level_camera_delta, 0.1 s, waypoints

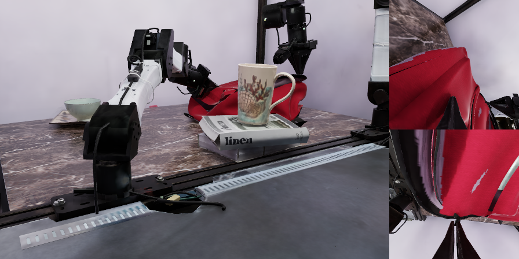R 335 97 1117, 15 99 5, -61 6 79, 6. L 75 160 1232, 76 30 57, 45 -88 -15, 0. Camera 269, 0 25 97, 100 1 0

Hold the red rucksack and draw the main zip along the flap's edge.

R468496476494490513494 L491522501492494503500
